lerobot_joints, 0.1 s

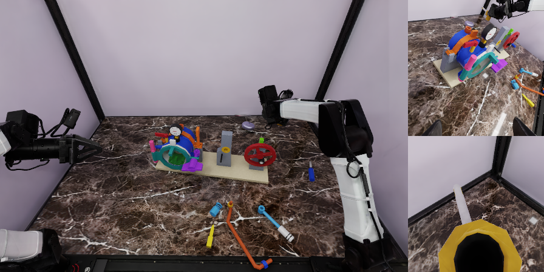R joints 21 132 105 -20 46 37, 584 -353 113, 66 -55 -52, -64 -77 0, 34. L joints 18 68 53 -53 66 40, 264 323 220, 43 -82 -38, -72 -56 41, 71. Camera -173 -25 634, 76 3 -65, 2 -100 -2
{"right_j1.pos": 20.7, "right_j2.pos": 131.6, "right_j3.pos": 105.0, "right_j4.pos": -20.0, "right_j5.pos": 45.5, "right_j6.pos": 36.9, "right_grip.pos": 36, "left_j1.pos": 18.4, "left_j2.pos": 67.6, "left_j3.pos": 52.9, "left_j4.pos": -52.6, "left_j5.pos": 66.4, "left_j6.pos": 39.5, "left_grip.pos": 74}

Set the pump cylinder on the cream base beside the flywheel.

{"right_j1.pos": 24.0, "right_j2.pos": 119.9, "right_j3.pos": 95.6, "right_j4.pos": -20.5, "right_j5.pos": 45.7, "right_j6.pos": 41.2, "right_grip.pos": 0, "left_j1.pos": 18.4, "left_j2.pos": 67.6, "left_j3.pos": 52.9, "left_j4.pos": -52.6, "left_j5.pos": 66.4, "left_j6.pos": 39.5, "left_grip.pos": 74}
